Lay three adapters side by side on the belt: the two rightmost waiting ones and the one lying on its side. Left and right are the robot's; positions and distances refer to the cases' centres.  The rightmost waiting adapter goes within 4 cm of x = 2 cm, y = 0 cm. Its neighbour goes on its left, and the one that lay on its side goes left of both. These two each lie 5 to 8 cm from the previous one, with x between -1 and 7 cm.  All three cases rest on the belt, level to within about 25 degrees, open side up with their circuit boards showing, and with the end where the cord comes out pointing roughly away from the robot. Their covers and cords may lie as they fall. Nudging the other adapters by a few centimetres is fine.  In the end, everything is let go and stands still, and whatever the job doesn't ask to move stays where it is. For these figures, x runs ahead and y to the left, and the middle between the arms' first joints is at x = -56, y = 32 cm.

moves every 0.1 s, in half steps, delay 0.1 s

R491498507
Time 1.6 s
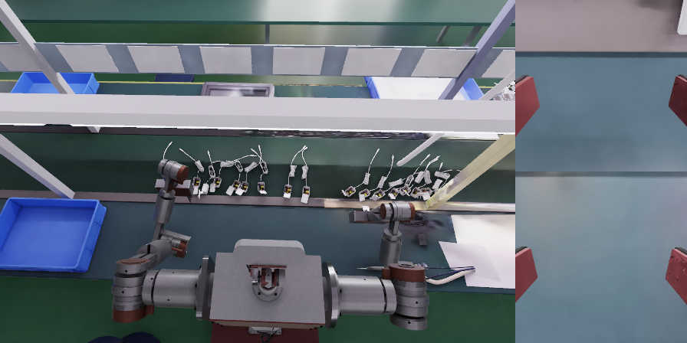C560 R615831373502597524600499495085e627817301 L400829402499600498600501496084e391805343

R484498512
R462494529498498500495
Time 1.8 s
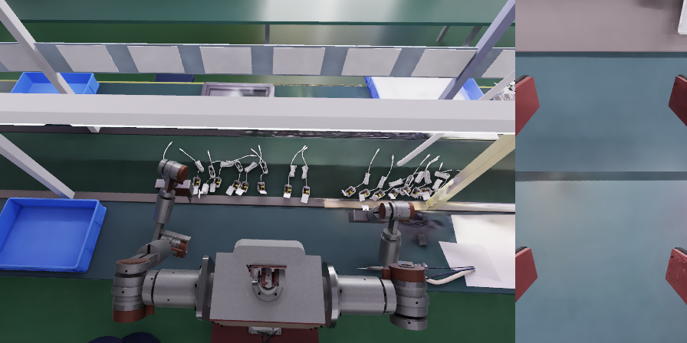C560 R614831374502597525600499495085e626817302 L400829402499600498600501496084e391805343

R443490544498498500495
R423486559498500500492
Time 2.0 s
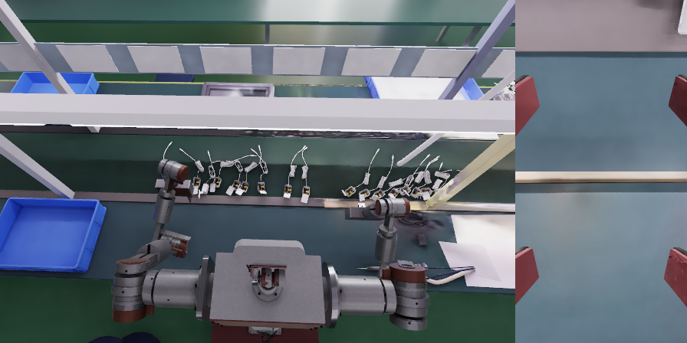C560 R610831377502597525600500495083e624816305 L400829402499600498600501496084e391805343

R412486568498500498493
R407482573498498498491
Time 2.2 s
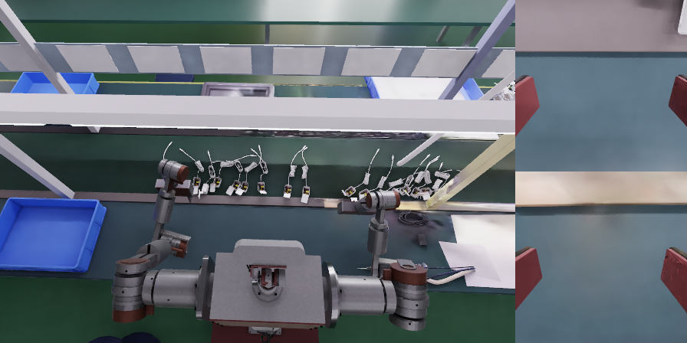C560 R600829385501597524600500494077e616815315 L400829402499600498600501496084e391805343

R407482573498498500493
R407482573498498500491
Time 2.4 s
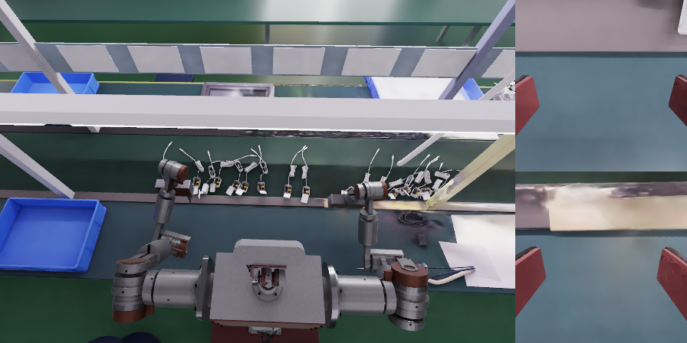C560 R590827393501597523600500494072e609812323 L400829402499600498600501496084e391805343

R407482573498498500493
R407486573498498500491
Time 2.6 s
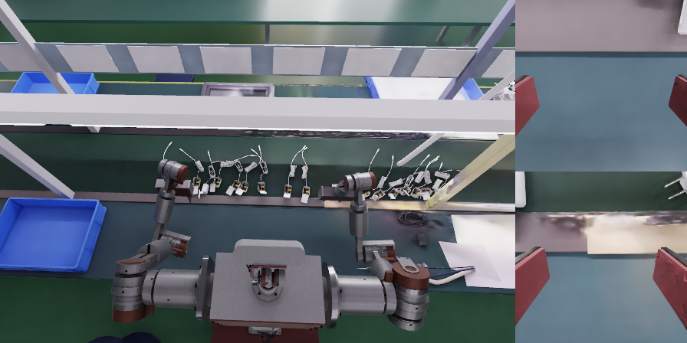C560 R580826401501598522600501494067e601808330 L400829402499600498600501496084e391805343

R407490571498498500492
R421506559498498498494
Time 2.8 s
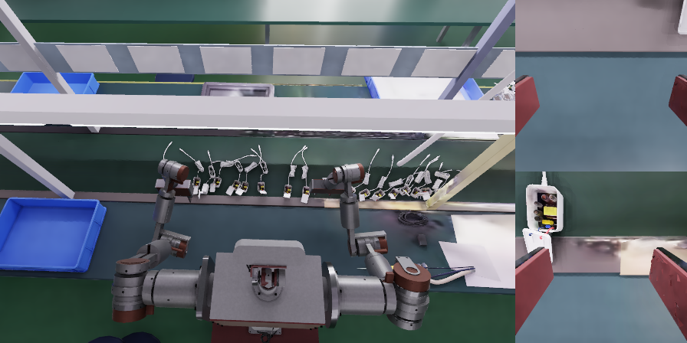C560 R573825407500598522600501494063e596805335 L400829402499600498600501496084e391805343

R436522549
R462526529
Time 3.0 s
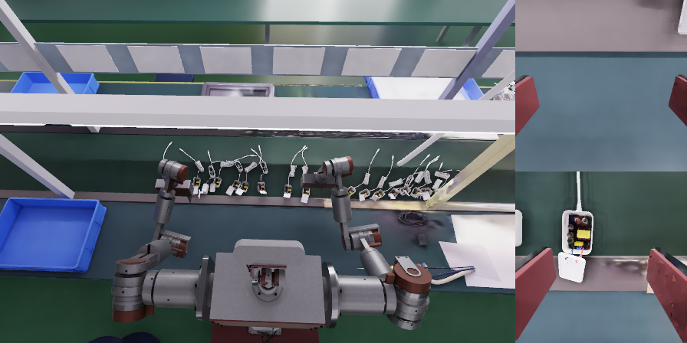C560 R562826415500598521600501495059e588801340 L400829402499600498600501496084e391805343

R482522515
R497514505
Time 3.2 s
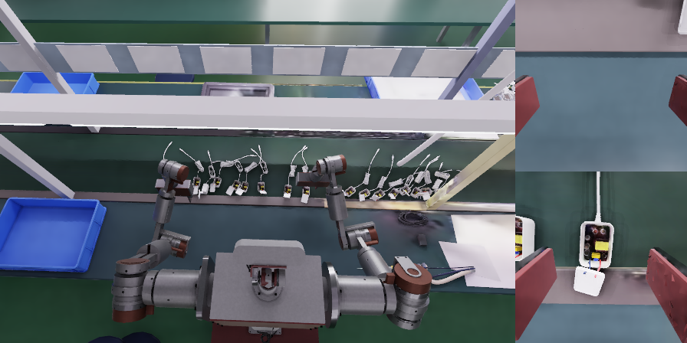C560 R558828417500598521600501495058e586800341 L400829402499600498600501496084e391805343

R502504500e510500503
R504502499
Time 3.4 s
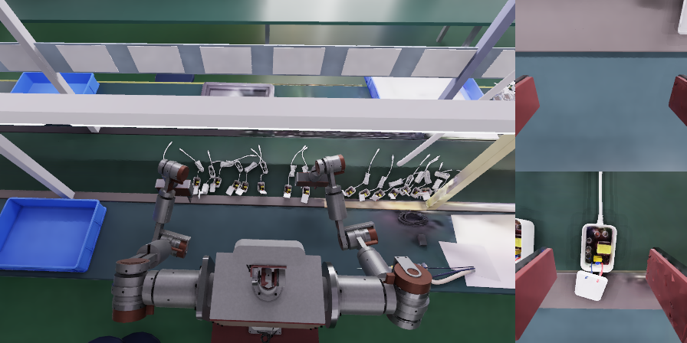C560 R557829418500598521600501495058e586800341 L400829402499600498600501496084e391805343

R506502499
R504502499
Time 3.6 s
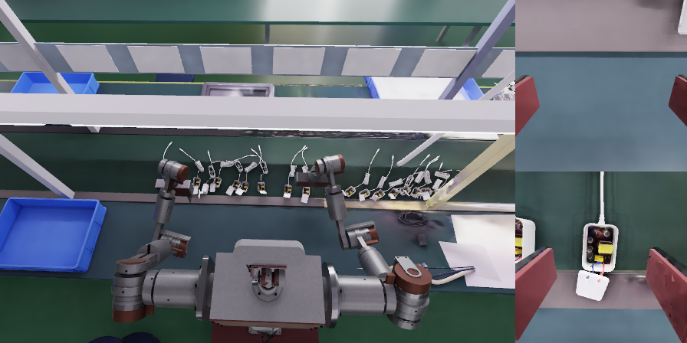C560 R557829418500598521600501495058e586800341 L400829402499600498600501496084e391805343

R504500499
R504500497
hold
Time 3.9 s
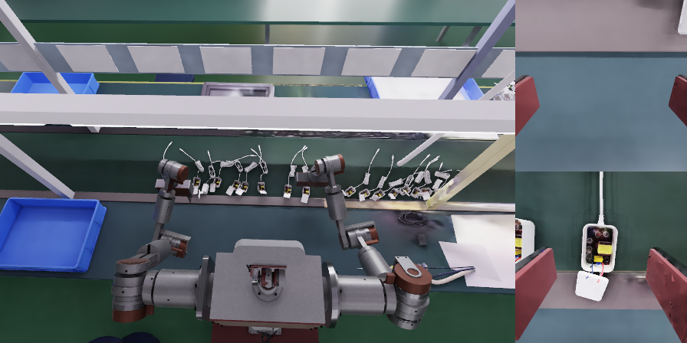C560 R557829418500598521600501495058e586800341 L400829402499600498600501496084e391805343

hold
hold
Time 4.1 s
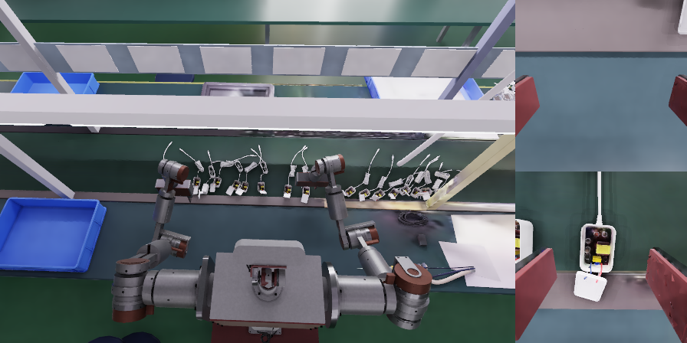C560 R558829418501598521600500495058e587800341 L400829402499600498600501496084e391805343

hold
R498510502500502500500
R499518504500504500500
R497536508500508500495
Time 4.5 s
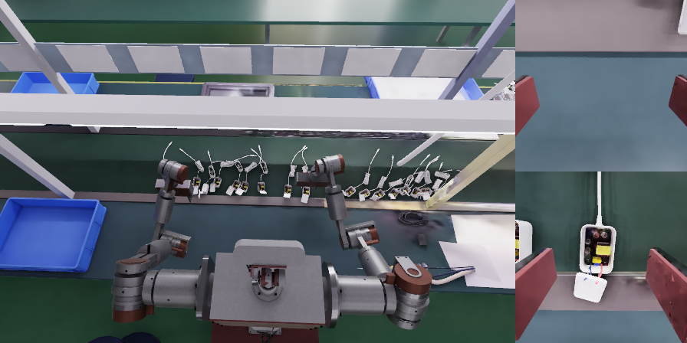C560 R558830418501598521600500494058e586800341 L400829402499600498600501496084e391805343

R495554511500512500495
R497556506500508500500
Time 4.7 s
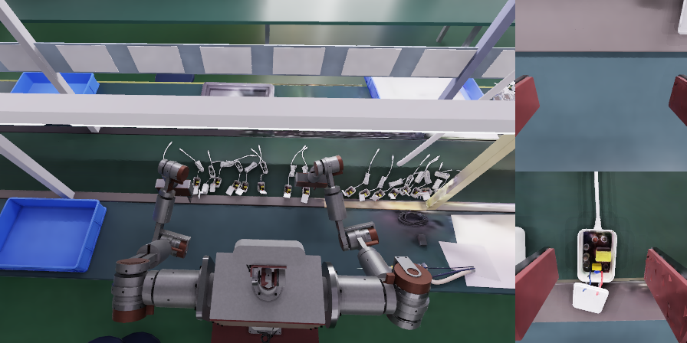C560 R558835419502598521600500490055e586801340 L400829402499600498600501496084e391805343

R500552502
R500538500
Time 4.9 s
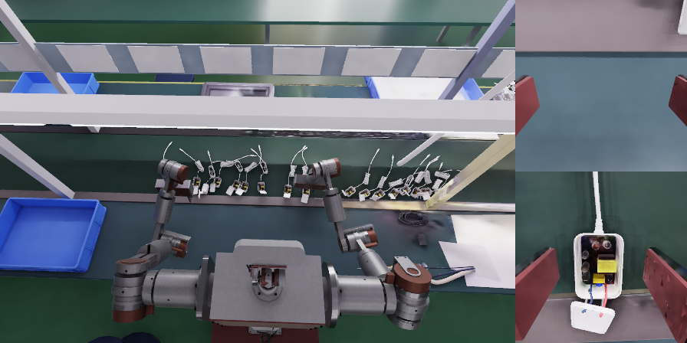C560 R557840420502598521599501488055e586802338 L400829402499600498600501496084e391805343

R500526498
R500514500500500500469
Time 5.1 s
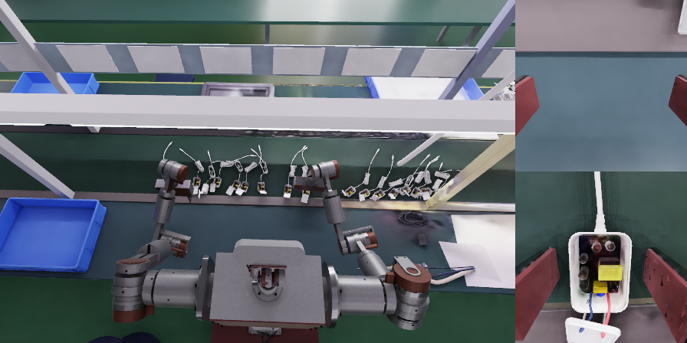C560 R557844420502598521599501489055e586803336 L400829402499600498600501496084e391805343

R500506500500500500469
R500500500500500500486
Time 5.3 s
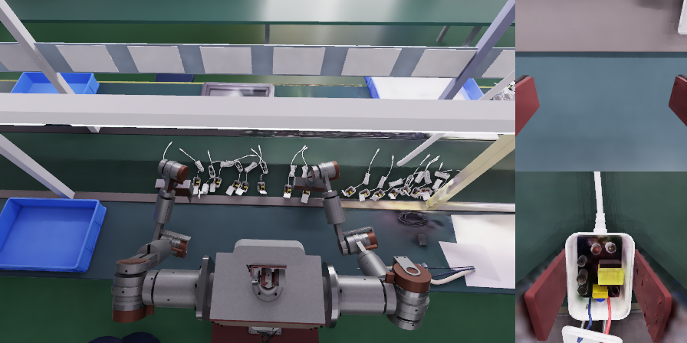C560 R557845420502598521599501489036e586803336 L400829402499600498600501496084e391805343

R500500500500500500490e510500503
R500500500500500500490e510500501
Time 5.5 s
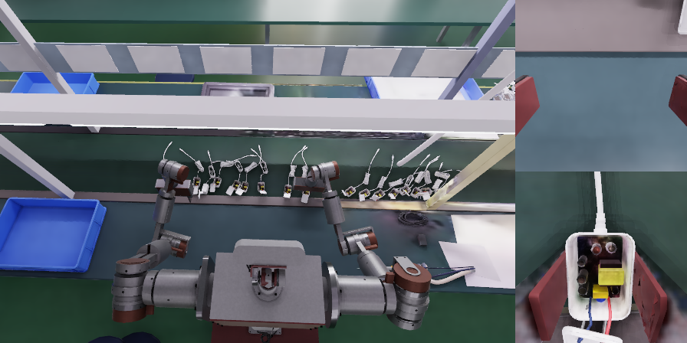C560 R557845420502598521599501488035e586803336 L400829402499600498600501496084e391805343

R502500500500500500490
hold
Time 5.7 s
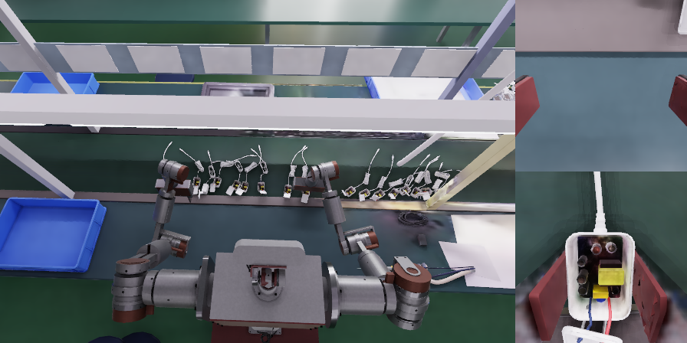C560 R557845420502598521599501488035e587803336 L400829402499600498600501496084e391805343

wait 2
R500488500
R500478500
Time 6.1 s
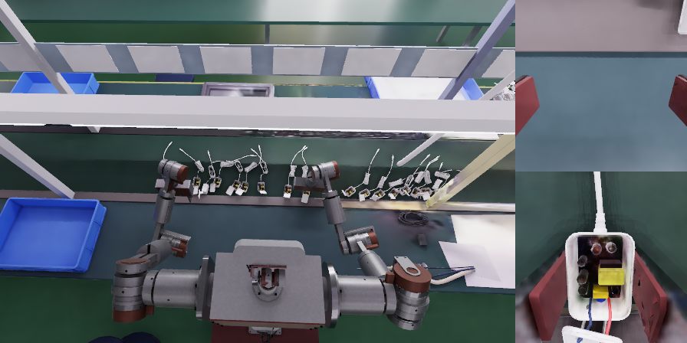C560 R557845420502598521599501488034e587803336 L400829402499600498600501496084e391805343

R508454503
R515432504
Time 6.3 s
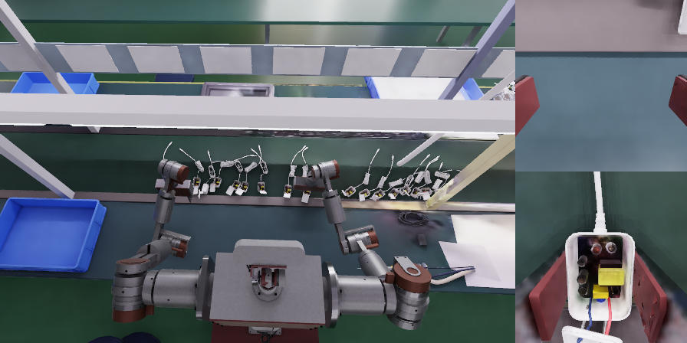C560 R557842420502598521599500488034e587803338 L400829402499600498600501496084e391805343

R554444515502496500490
R590464526502492500490
